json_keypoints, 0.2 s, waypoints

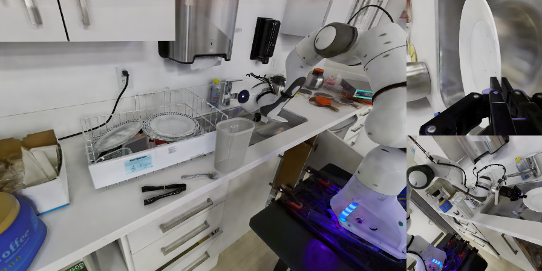R 642 -329 37, 10 -83 -55, -8 55 -83, 4. Camera -17 697 564, 66 -54 -52, -60 -80 7
{"arm": {"points": [629.8, -229.6, 103.4, 643.0, -335.5, 47.0, 641.1, -322.1, 26.7]}}

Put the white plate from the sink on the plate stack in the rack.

{"arm": {"points": [591.5, -209.8, 166.6, 612.3, -318.4, 118.8, 610.6, -309.1, 101.1]}}
